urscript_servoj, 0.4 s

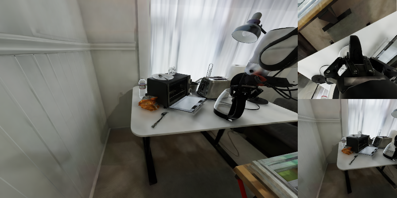R joints -13 -26 37 -170 22 153 31, 330 82 145, 11 -5 -99, 49 87 0, 39. Camera -79 685 419, 87 -16 -46, -18 -98 0
servoj([-0.2350, -0.4509, 0.6388, -2.9753, 0.3795, 2.6747, 0.5430])
rq_move(137)

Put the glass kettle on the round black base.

servoj([-0.2101, -0.5353, 0.6038, -2.9649, 0.3832, 2.5824, 0.5310])
rq_move(254)
